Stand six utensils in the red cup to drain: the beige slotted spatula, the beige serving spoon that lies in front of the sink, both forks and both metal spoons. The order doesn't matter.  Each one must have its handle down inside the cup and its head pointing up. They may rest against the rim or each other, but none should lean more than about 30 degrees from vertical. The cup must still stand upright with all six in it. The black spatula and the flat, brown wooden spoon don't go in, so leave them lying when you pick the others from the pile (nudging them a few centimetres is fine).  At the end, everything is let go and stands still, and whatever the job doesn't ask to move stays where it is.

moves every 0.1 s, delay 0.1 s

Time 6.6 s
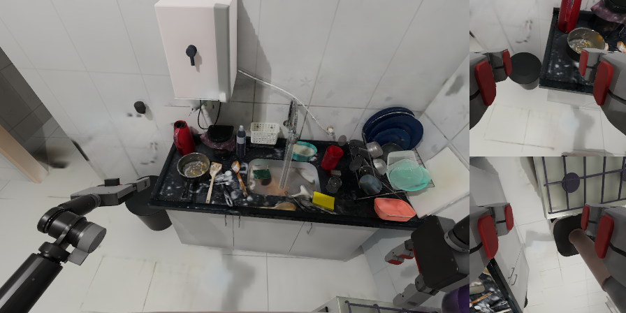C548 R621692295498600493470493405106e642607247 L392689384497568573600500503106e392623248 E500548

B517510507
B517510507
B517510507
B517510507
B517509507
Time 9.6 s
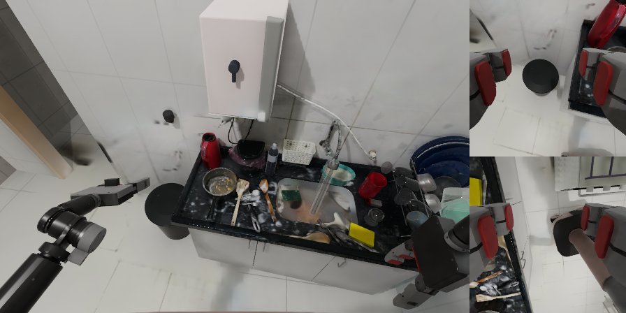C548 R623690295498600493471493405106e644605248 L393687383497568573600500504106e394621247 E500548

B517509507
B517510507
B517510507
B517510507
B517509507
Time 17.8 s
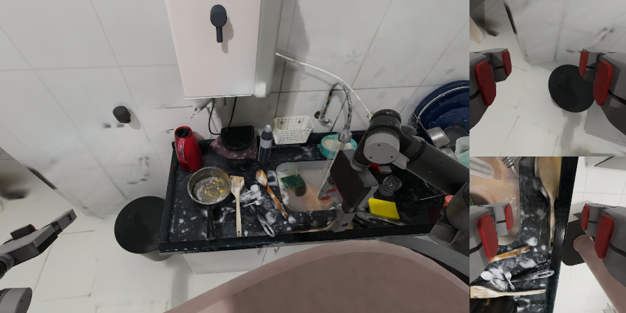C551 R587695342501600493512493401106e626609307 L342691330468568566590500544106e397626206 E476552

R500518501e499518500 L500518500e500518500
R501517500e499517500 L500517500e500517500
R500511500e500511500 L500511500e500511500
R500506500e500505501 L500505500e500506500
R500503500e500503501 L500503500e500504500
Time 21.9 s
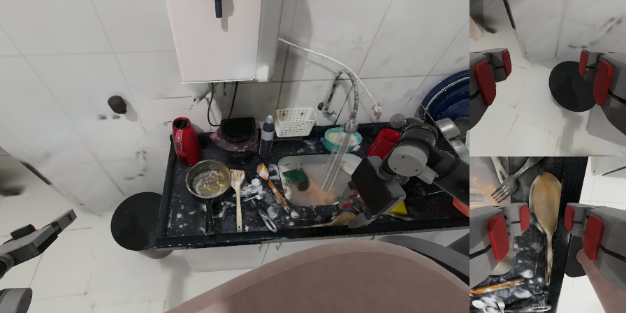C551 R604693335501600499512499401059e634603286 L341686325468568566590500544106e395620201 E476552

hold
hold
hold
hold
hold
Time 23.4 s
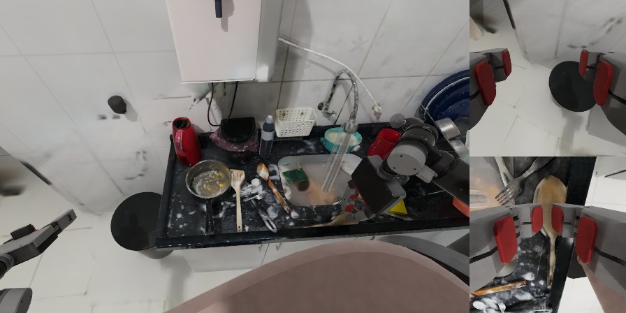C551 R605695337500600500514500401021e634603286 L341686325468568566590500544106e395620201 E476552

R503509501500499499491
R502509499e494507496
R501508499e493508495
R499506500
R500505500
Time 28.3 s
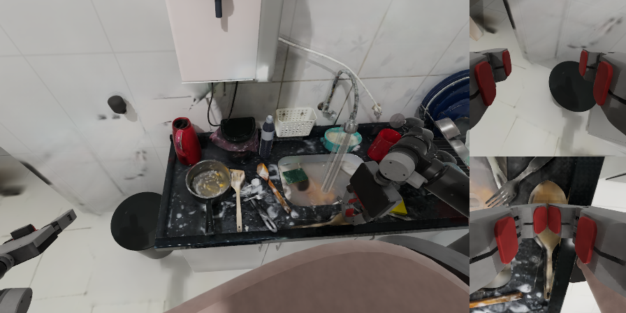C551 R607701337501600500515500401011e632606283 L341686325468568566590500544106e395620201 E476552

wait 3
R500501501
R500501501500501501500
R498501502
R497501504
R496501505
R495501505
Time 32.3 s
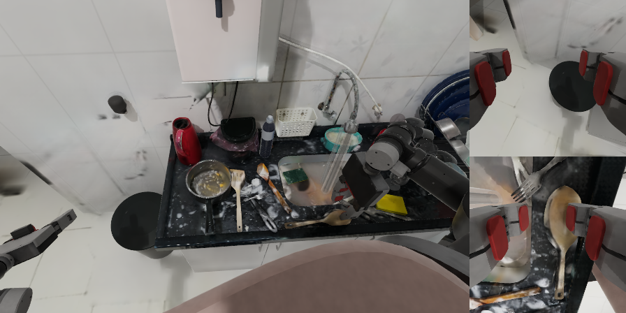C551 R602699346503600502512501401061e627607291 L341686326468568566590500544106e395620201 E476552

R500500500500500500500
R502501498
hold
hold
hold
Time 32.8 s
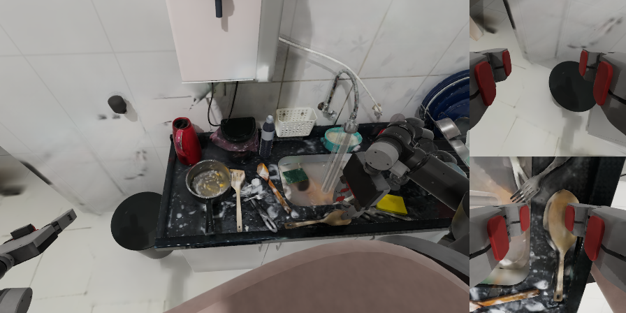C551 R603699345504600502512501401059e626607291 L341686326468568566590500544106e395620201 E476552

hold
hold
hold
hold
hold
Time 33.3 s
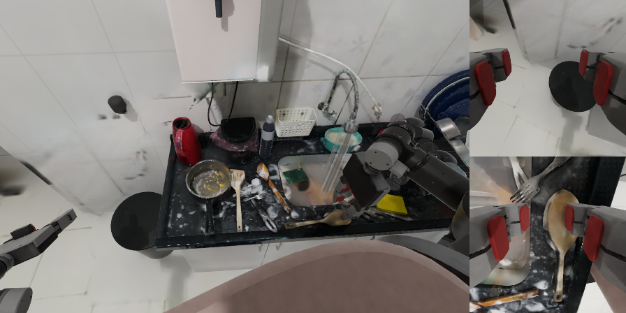C551 R603699345504600502512501401059e626607291 L341686326468568566590500544106e395620201 E476552

hold
hold
hold
hold
hold
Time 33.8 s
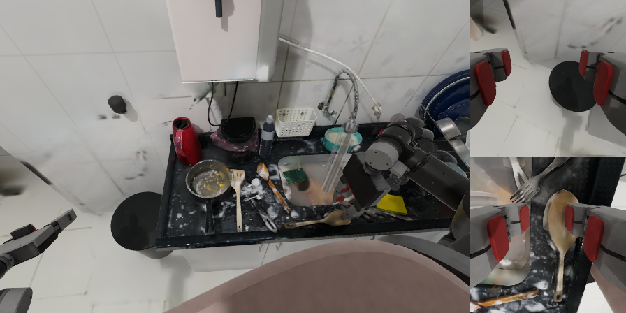C551 R603699345504600502512501401060e626607291 L341686326468568566590500544106e395620201 E476552

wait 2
R499498498500500500492
R498496495500500501492
R496498491499500502483
R496499488499500502482
R496501489500500501487
R495504489499500501490
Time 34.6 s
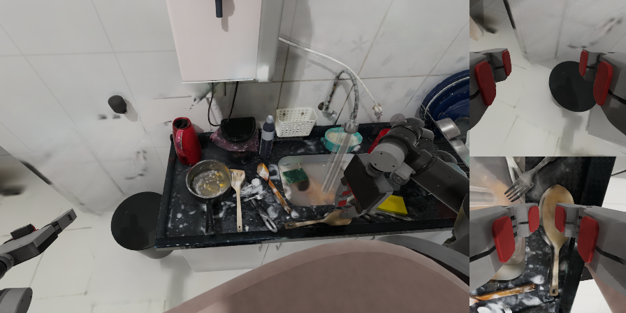C551 R602698342502600501512501401023e627608289 L341686326468568566590500544106e395620201 E476552

R497506493
R499507497e495506493
R500506498e494506494
R499504499
R499503500
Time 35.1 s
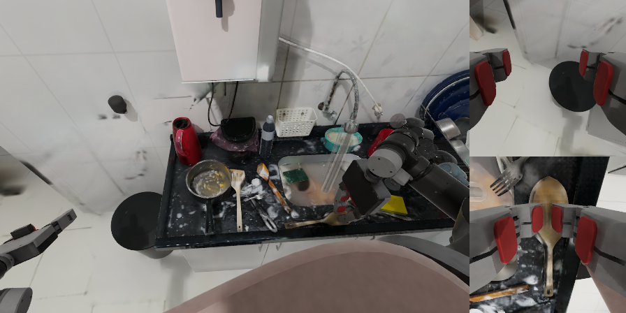C551 R600701339501600500512500401020e625610286 L341686326468568566590500544106e395620201 E476552

hold
hold
hold
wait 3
R499500502
R497500503
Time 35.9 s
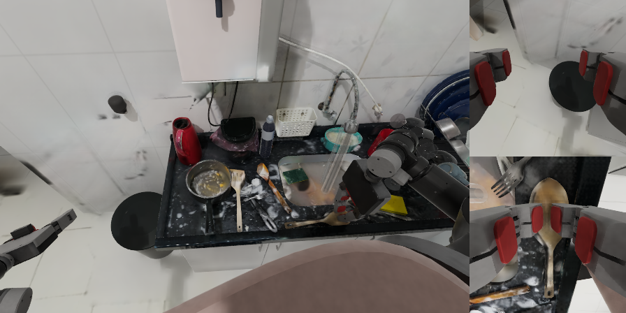C551 R601701339501600500512500401020e625610286 L341686326468568566590500544106e395620201 E476552

R495500504
R495501505
R494501506
R500500500500500500500
R500500500500500500500
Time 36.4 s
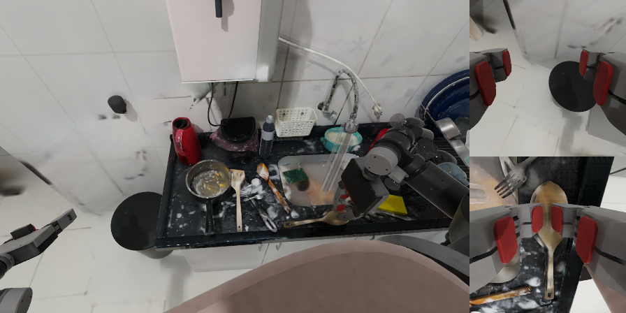C551 R601700341503600500512500401020e624610288 L341686325468568566590500544106e395620201 E476552

R505503493
R504501496
hold
hold
hold
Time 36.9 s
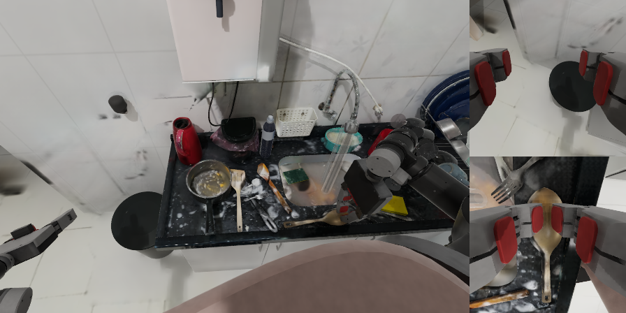C551 R603701339504600499512499401020e625610287 L341686326468568566590500543106e395620201 E476552

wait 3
R498494500
R496487501
R487489503499500500521
R477491507497501500521
R471495509496501500528
R468498512497500501522
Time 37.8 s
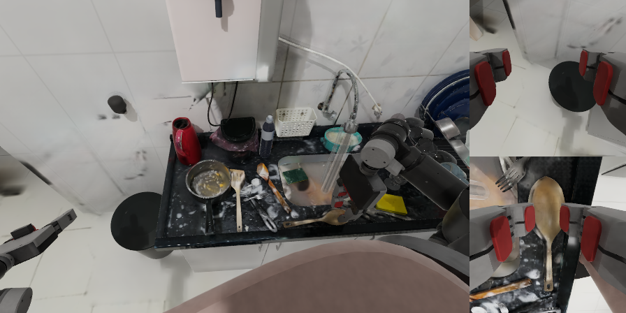C551 R596696340504600496511495401050e621609294 L341686326468568566590500544106e395620201 E476552

R468499511497500501528
R469500509496501500522
R472504508496501500517
R475507507496501501510
R481509504496501501507
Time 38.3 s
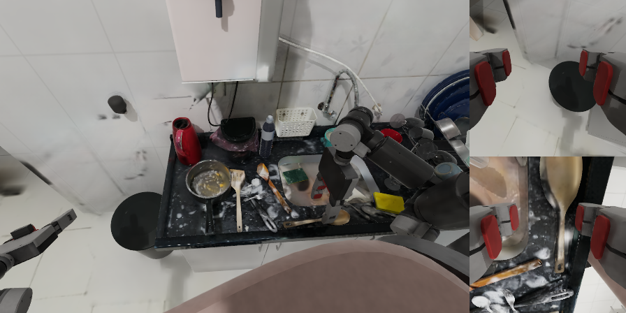C551 R581698344503599488509488401094e609608307 L341686326468568566590500544106e395620201 E476552

R486509503497501500500
R493505501
R498501501
hold
hold
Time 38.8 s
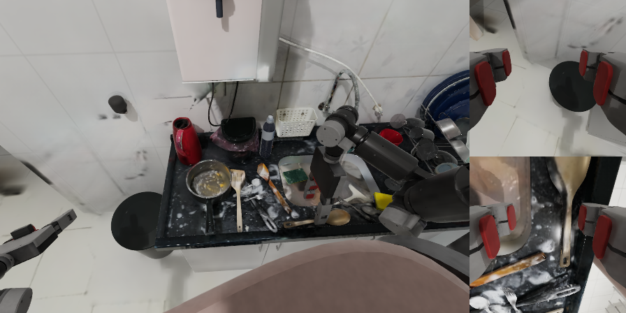C551 R576700345503599484508484402100e604607311 L341686326468568566590500544106e395620201 E476552

hold
R500501499
R500503497498500500500
R500506498
R500508500
R500507500
R500506499
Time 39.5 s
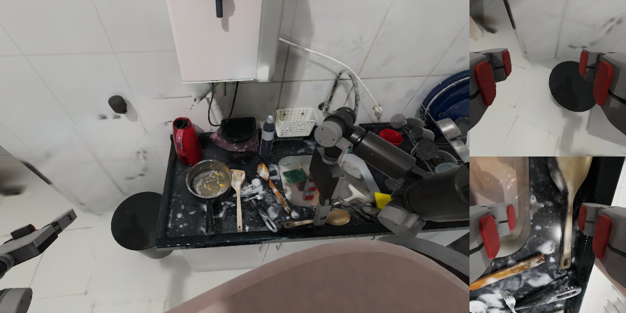C551 R575703345502598483508482402100e603607311 L341686326468568566590500544106e395620201 E476552

R501504499
R500502500
R500501500
hold
hold
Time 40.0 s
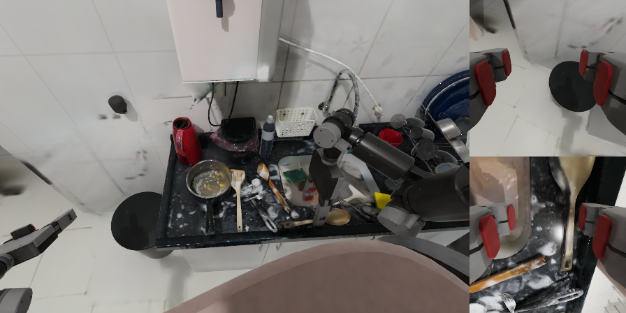C551 R575704345502598483508483402100e603607311 L341686326468568566590500544106e395620201 E476552

hold
R500502500
R500504500
R500504500
R500503500
R500500499503500500491
R500497499506500500491
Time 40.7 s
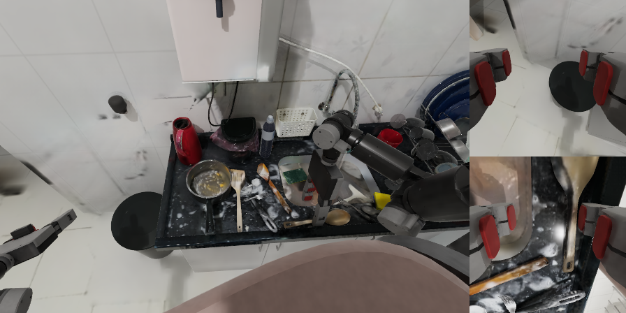C551 R575705346502599484508484402095e604608310 L341686325468568566590500544106e395620201 E476552

R501497498507500501488
R501497498508499501489
R501499496508499501489
R500498497507500501491
R501501494503500500488
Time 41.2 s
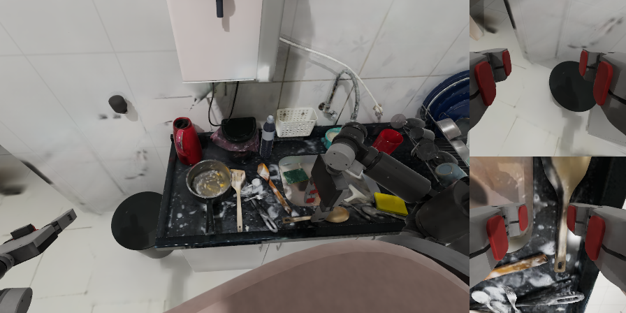C551 R575703345501600499509498400066e609613300 L341686326468568566590500544106e395620201 E476552

R500502495501500500486
R501502494500500500482
R501502493500500500484
R500501496
R500501498
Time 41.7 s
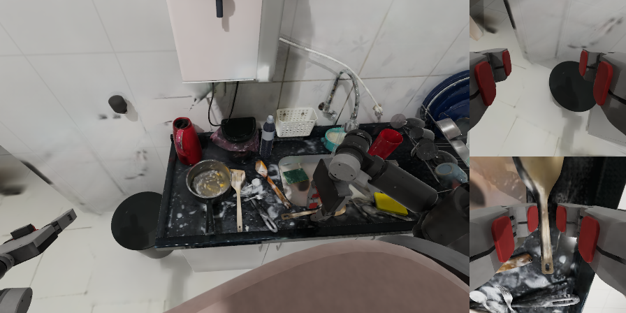C551 R576704343501600501509501400034e611614295 L341686326468568566590500544106e395620201 E476552

R501501497
R501501495
R500501496
R500501497
hold
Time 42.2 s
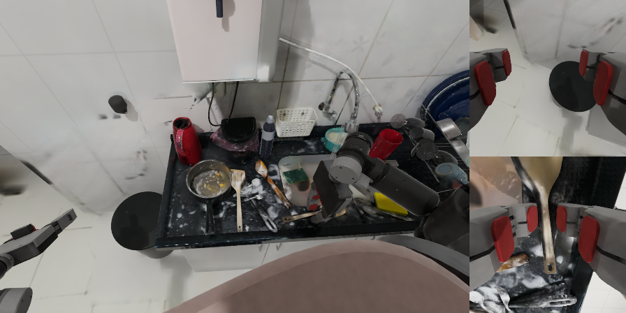C551 R576704341501600501509501400034e611615294 L341686326468568566590500544106e395620201 E476552

hold
hold
hold
hold
hold
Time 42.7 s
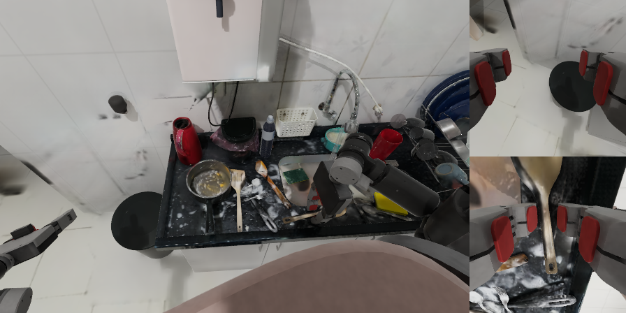C551 R576704341501600501509501400035e612615294 L341686326468568566590500544106e395620201 E476552

R503500502499498500500
R505500503500495500500
R506500504500494500500
R505501503500494500500
R503501503
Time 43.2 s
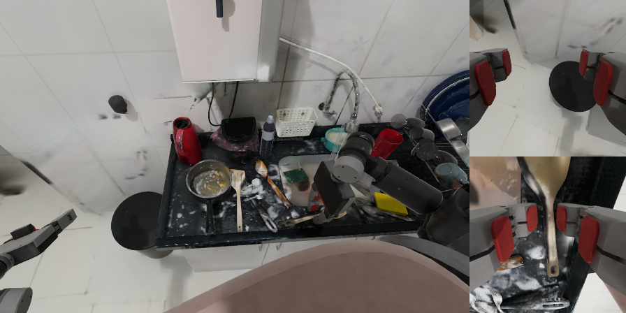C551 R578705341501600500517500401035e613614295 L341686326468568566590500544106e395620201 E476552

hold
hold
hold
hold
hold
R500501500
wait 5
R501500499
R502499498
R502500497
R501501497
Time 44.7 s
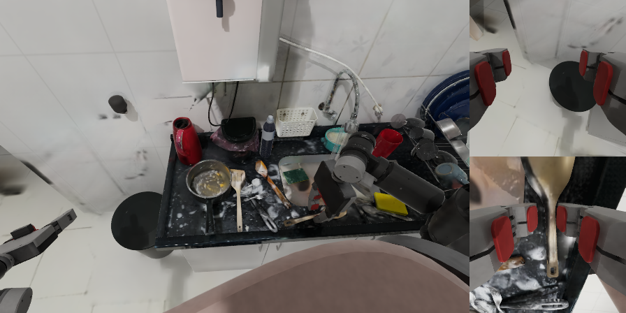C551 R578705341501600501518500402034e614613295 L341686326468568566590500544106e395620201 E476552

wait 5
R500501500
hold
hold
hold
hold
R500501500
R500502500
hold
hold
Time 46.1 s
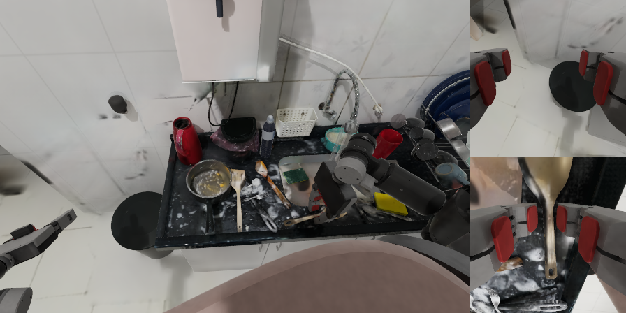C551 R578705341501600501518500402034e614613294 L341686326468568566590500544106e395620201 E476552

hold
hold
hold
R500502500
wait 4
R501500500500500500494
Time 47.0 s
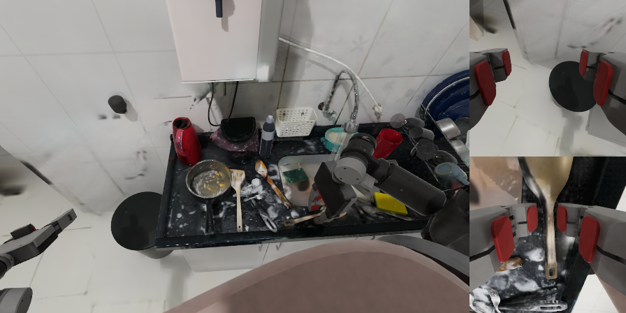C551 R578705341501600501518501402034e614613294 L341686326468568566590500544106e395620201 E476552

R501500499500500500494
R500502495499500500493
R500500498499500500495
hold
R500501501500500500493
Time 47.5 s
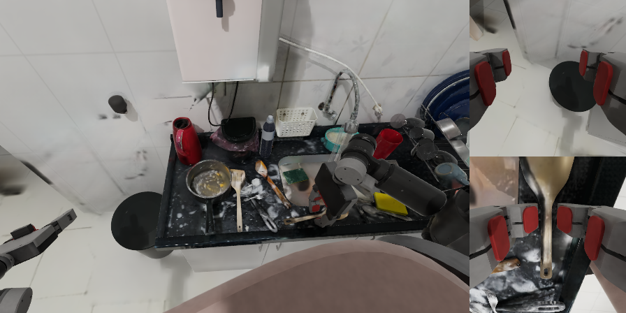C551 R579706340501600500518500402021e615613294 L341686326468568566590500544106e395620201 E476552

R500501501501500500491
hold
hold
hold
R500500500500500500500
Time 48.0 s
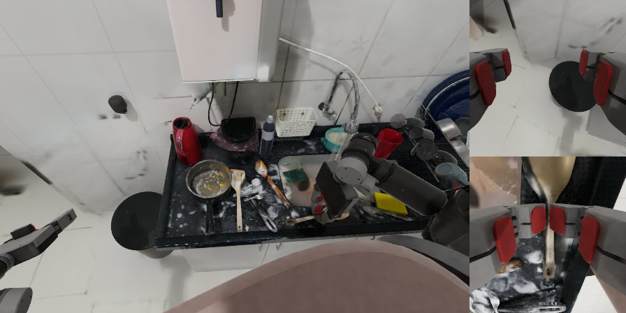C551 R580705341502600501518500402011e615613294 L341686326468568566590500544106e395620201 E476552

hold
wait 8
R500498501500500500512
R500496501500500500512
R501499500500500501515
R501501500499500501511
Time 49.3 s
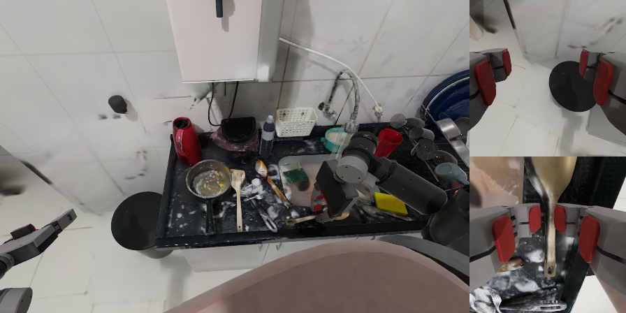C551 R580704341502600501518501402028e615613294 L341686326468568566590500544106e395620201 E476552

R502501500
R503502500
R504503500
R503502500
R502502499
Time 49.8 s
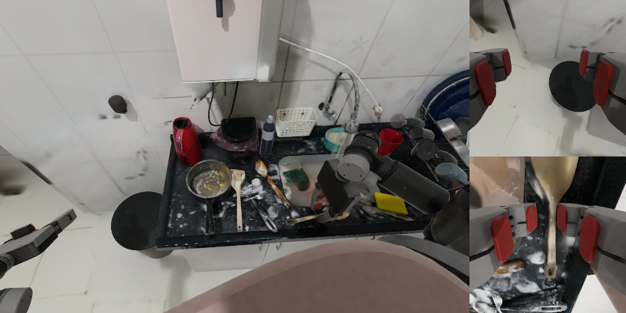C551 R581704342501600500518500402035e616613294 L341686326468568566590500544106e395620201 E476552

R501502500
R500502500
Re497503496
Re497503496
hold
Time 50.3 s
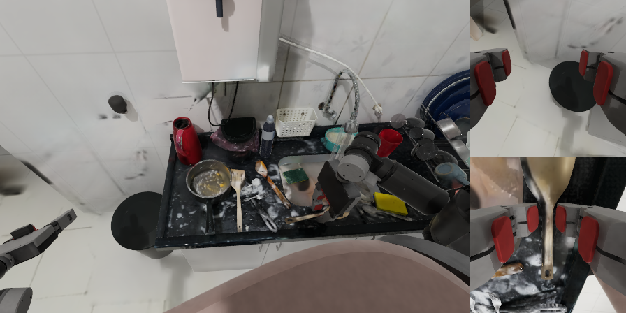C551 R581705341501600500518500402032e615613293 L341686326468568566590500544106e395620201 E476552

hold
hold
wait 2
R501500500
R502499500
R503500501
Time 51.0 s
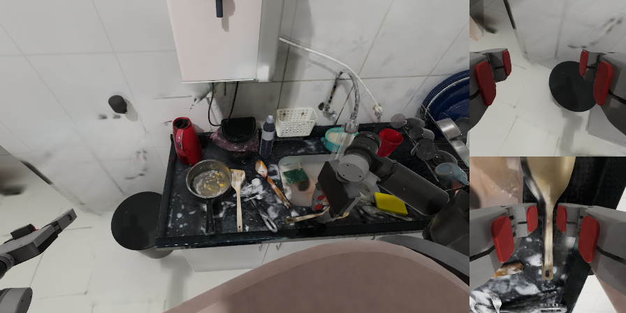C551 R582705342501600500518500402034e615613293 L341686326468568566590500544106e395620201 E476552

R503501501
hold
R500501500
R500502500500500500493
R500502500500500500494
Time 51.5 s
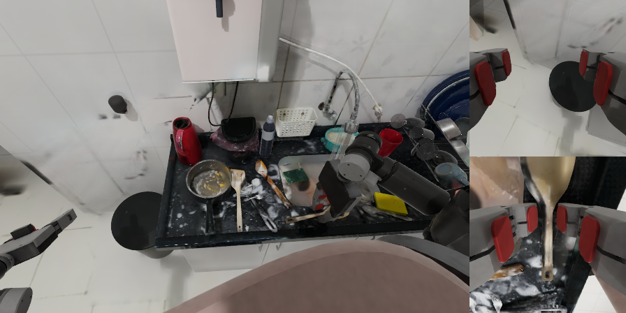C551 R582705342501600500518500402028e616613293 L341686326468568566590500544106e395620201 E476552

R501501499500500500496
hold
hold
hold
hold
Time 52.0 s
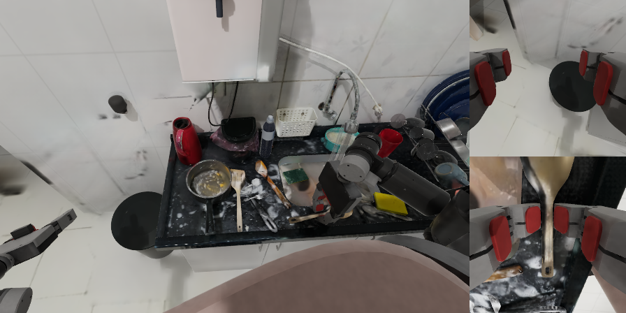C551 R582706341501600500518500402018e616613293 L341686326468568566590500544106e395620201 E476552

hold
hold
hold
hold
R500500500500500500496
hold
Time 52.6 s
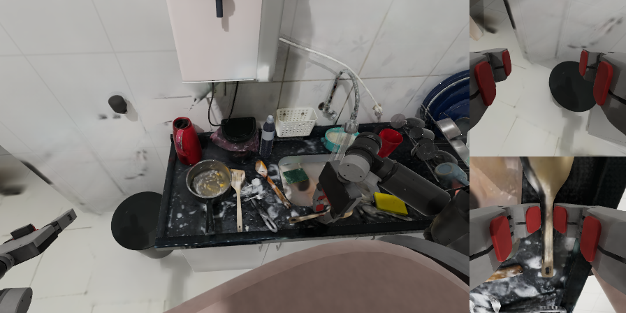C551 R582706341501600500518500402016e616613293 L341686326468568566590500544106e395620201 E476552

R500500500500500500505
R500499500
R499498500
R500498500
R499495500
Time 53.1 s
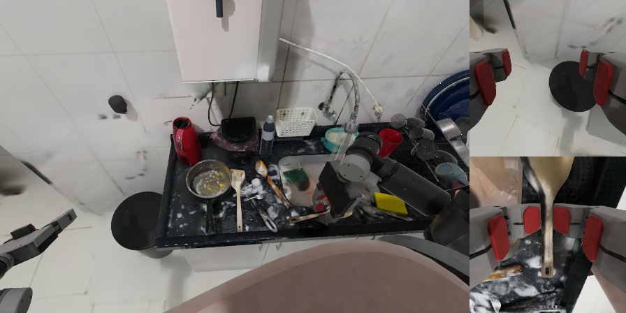C551 R582705341501600500518500402014e616613293 L341686326468568566590500544106e395620201 E476552

R498493500
R498493500
R497494500
R498497500
hold
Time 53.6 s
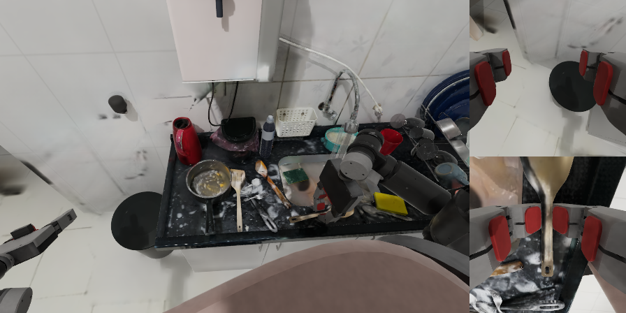C551 R582703341501600500518500402014e615613294 L341686326468568566590500544106e395620201 E476552

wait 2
R501489500
R501479500
R505466503502499498500
R508456505503498496500
R520460513508492487500
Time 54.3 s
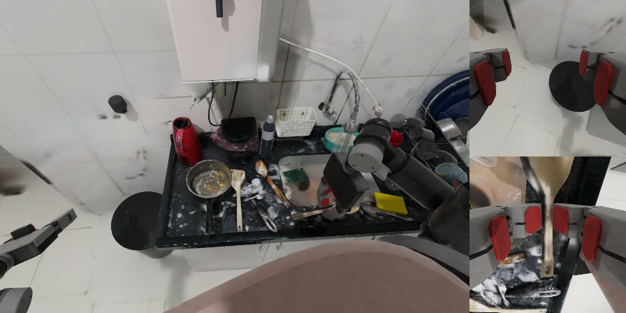C551 R584691341504600501518500402014e614612296 L341686326468568566590500544106e395620201 E476552

R533467520513487478500
R537471520514486476500
R536475520514486476500
R535477519513486475500e505500502
R540474523513485474500e514496502
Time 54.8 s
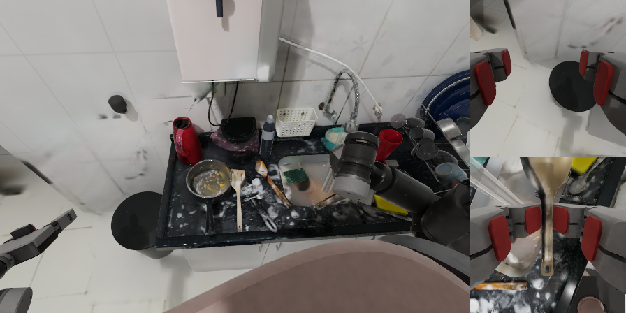C551 R602673352540587530543511410014e609613300 L341686326468568566590500544106e395620201 E476552

R542473529514486475500
R544473532513487476500
R544472536511489478500
R542472540510490480500e528488495
R540472543509491483500e528486493
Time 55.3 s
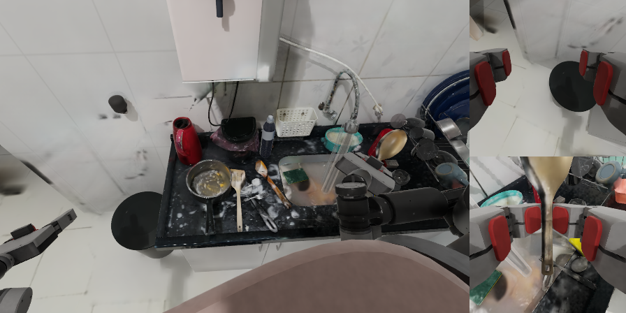C551 R625658370561552559568505426014e621607302 L341686325468568566590500544106e395620201 E476552

R539474542508493486500
R538473545508493486500
R538472546507493486500
R538473546507494487500e520476504
R537474546507494488500e516478503
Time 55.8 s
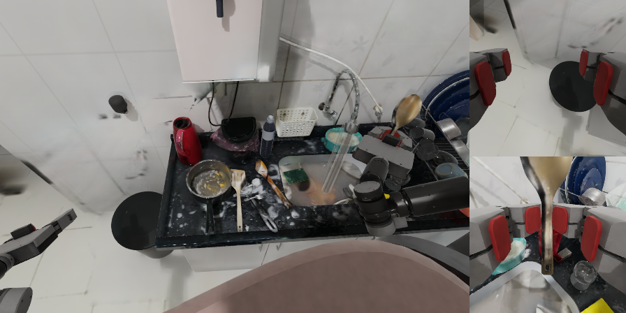C551 R645643395562525574578496437014e635595304 L341686326468568566590500544106e395620201 E476552

R535482542505496491500
R532487540503498494500
R529492537501499497500
R527496535
R521497527
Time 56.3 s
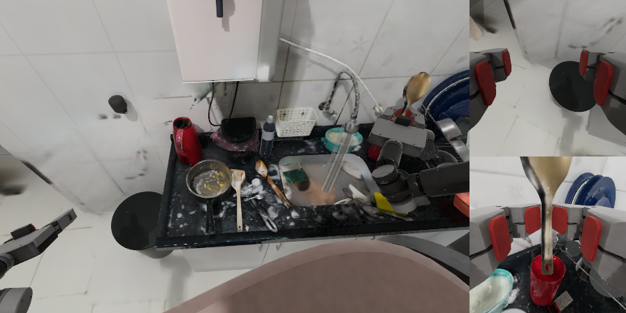C551 R662637416559514579580489441014e639586307 L341686326468568566590500543106e395620201 E476552

R515497519
R507499509
R502499502
hold
hold
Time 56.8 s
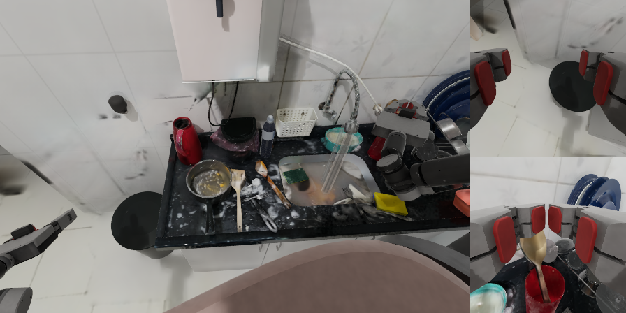C551 R667636423560514579580489441012e639584309 L341686326468568566590500544106e395620201 E476552

hold
hold
hold
hold
hold
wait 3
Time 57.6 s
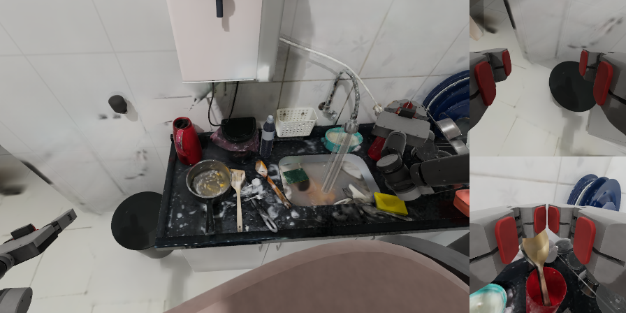C551 R667636423560514579580489441013e639583309 L341686326468568566590500544106e395620201 E476552

hold
hold
R499505497498498502515
R498510494497496504514
R498516490495493506529
R497521487493490508528
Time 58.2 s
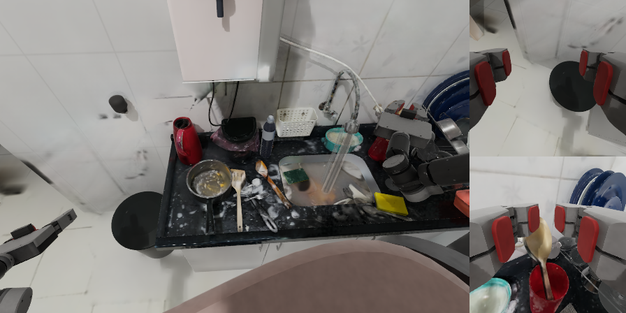C551 R666639422555519581583493445037e641577310 L341686326468568566590500544106e395620201 E476552

R497521487492490507531
R497521487492490506524
R496515492494491504518
R498509495496493501511
R499504497498497501500
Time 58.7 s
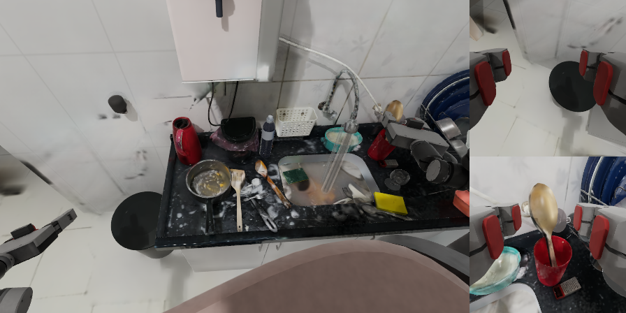C551 R664650416537536586592500460087e636554322 L341686326468568566590500544106e395620201 E476552

hold
hold
hold
hold
hold
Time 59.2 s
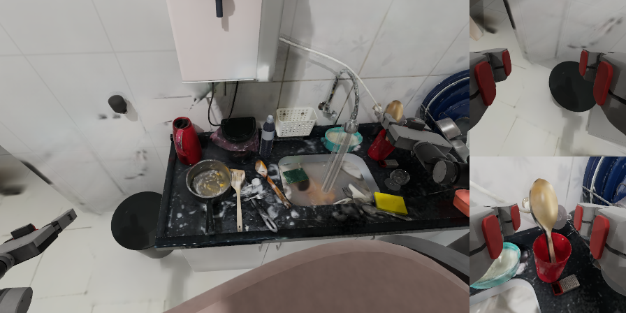C551 R664651415536537586592499462087e634553323 L341686326468568566590500543106e395620201 E476552

hold
hold
hold
hold
hold
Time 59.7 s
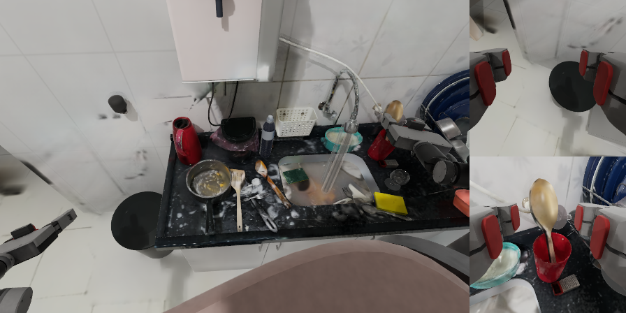C551 R664651415536537586592499462089e634553323 L341686326468568566590500543106e395620201 E476552

hold
hold
hold
hold
hold
